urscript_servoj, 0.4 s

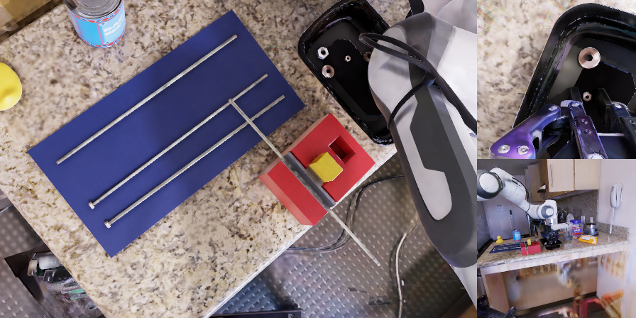R joints -15 27 0 -95 1 121 -80, 652 -169 16, 0 0 -100, -89 45 0, 22. Camera 455 200 708, 10 -19 -98, -2 -98 19
servoj([-0.2587, 0.4654, 0.0029, -1.6526, 0.0259, 2.1160, -1.3902])
rq_move(191)

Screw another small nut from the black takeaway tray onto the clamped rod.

servoj([-0.2610, 0.4653, 0.0049, -1.6526, 0.0259, 2.1164, -1.3928])
rq_move(254)
